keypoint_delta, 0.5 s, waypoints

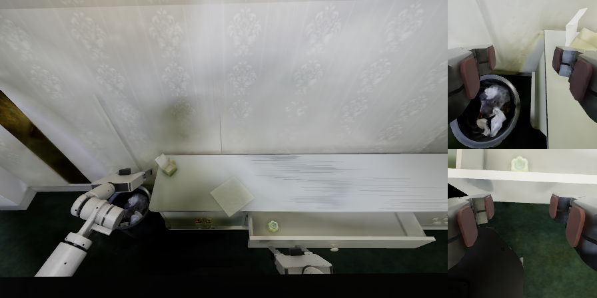R 245 1007 237, 0 89 45, 100 0 1, 101. L -444 901 588, -2 69 72, 100 1 2, 102. Base. Camera 983, -2 78 63, 100 2 0

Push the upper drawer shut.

R507528492505496509496496508 L500500500 B500500500
